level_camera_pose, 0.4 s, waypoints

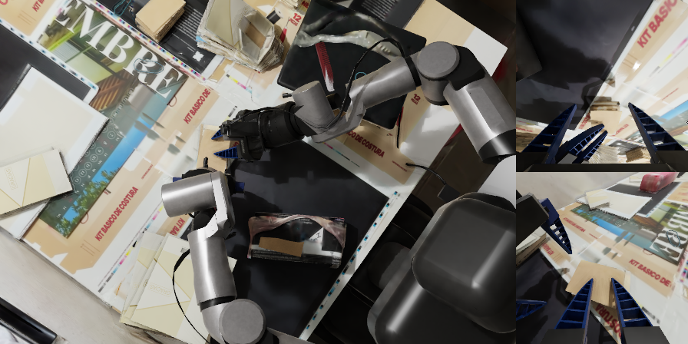R -87 1304 192, -79 59 -15, -15 5 99, 34. L -102 1295 103, 1 99 16, -100 0 8, 100. Camera 1352, 1 100 10, 100 -1 0
R478826298421559485485505599034 L475824276501599516400500508100

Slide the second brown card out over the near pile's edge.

R479827298421560485486505599034 L473828277503599517401500516100
